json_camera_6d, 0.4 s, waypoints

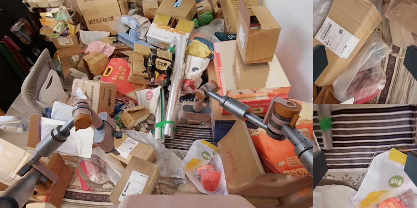R 214 110 1089, 6 52 85, 99 10 -13, 78. L -178 187 860, 28 62 73, 8 74 -66, 78. Camera 1074, -2 -67 -74
{"right": {"position": [0.214, 0.110, 1.089], "rotation": [0.157, -0.845, 0.511, 0.986, 0.104, -0.130], "gripper": 0.078}, "left": {"position": [-0.178, 0.187, 0.860], "rotation": [0.957, -0.244, -0.156, 0.081, 0.743, -0.665], "gripper": 0.078}}

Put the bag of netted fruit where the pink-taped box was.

{"right": {"position": [0.213, 0.087, 1.044], "rotation": [0.260, -0.791, 0.553, 0.964, 0.183, -0.191], "gripper": 0.078}, "left": {"position": [-0.178, 0.187, 0.860], "rotation": [0.957, -0.244, -0.156, 0.081, 0.743, -0.665], "gripper": 0.078}}
